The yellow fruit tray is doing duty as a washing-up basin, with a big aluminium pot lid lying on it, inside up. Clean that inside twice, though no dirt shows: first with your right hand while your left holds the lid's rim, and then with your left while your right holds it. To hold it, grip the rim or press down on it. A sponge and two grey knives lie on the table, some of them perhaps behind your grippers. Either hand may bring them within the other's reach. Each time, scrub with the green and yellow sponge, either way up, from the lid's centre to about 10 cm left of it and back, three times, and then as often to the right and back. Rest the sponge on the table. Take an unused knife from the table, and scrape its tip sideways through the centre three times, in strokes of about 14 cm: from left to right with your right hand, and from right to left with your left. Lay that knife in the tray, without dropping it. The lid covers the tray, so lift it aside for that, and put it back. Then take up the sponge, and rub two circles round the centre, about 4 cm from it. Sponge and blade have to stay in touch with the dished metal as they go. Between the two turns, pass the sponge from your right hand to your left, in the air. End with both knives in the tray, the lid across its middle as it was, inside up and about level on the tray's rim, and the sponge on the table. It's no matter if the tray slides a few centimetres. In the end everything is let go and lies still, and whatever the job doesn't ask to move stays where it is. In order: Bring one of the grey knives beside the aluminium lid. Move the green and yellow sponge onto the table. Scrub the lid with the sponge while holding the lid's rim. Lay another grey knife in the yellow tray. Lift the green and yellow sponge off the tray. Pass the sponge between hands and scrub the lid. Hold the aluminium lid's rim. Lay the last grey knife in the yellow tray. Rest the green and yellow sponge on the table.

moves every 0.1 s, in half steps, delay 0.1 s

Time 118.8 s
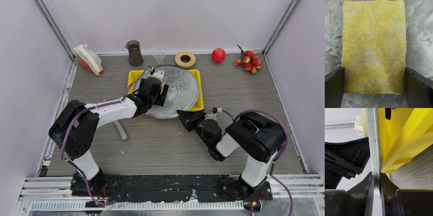C560 R508692358458518589511598486009 L484694382518557580596507474066

R489500491499494504493 L586516486492504477490
R504504501499504502493 L505528482488500503490
R522508511498512501493 L433540482485494529490
R522506511498512501493 L395534482486496539490
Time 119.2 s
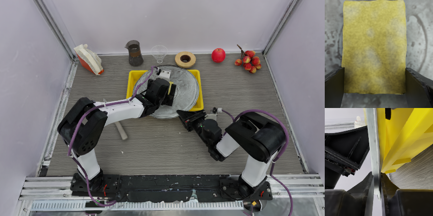C560 R508692358458518589511598486009 L491694382521556580597502474066

R522506511498512501493 L370528480486498546490
R517508508498510501493 L347522481485498550490
R519508509498512501493 L347514481487498549490
R519508509498512501493 L378510478489498541490
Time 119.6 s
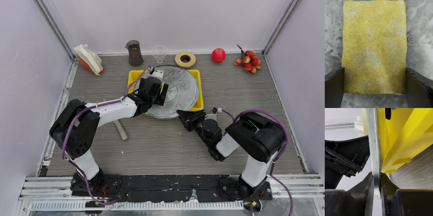C560 R508692358458518589511598486009 L473693383511558580596515476066

R519508509498512501493 L403508479489498534490
R504504499499502502493 L485510483492504508490
R489500491499494502493 L553512489496508485490
R487500489499492502493 L594516486494508472490
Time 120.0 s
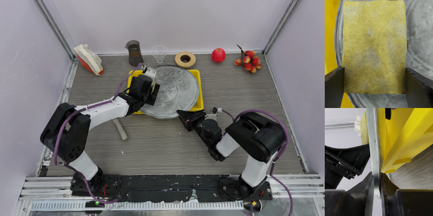C560 R508692358458518589511598486009 L470692383509559580595518476065

R489500491499494502493 L619520487495506466490
R492500492499494502493 L634522488494506464490
R490500493499494502493 L634520488494504464490
R490500493499494502493 L608516486494504471490
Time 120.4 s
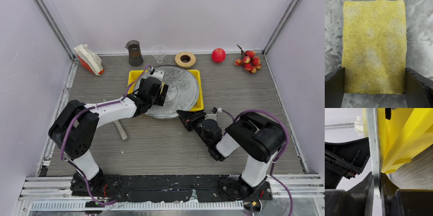C560 R508692358458518589511598486009 L484694382517557580596507474065

R490500493501494504493 L587514486494504477490
R497502497499498502493 L534546472482502497490
R504502501499502502493 L491576461475498513490
R504502501 L485574463475498515490
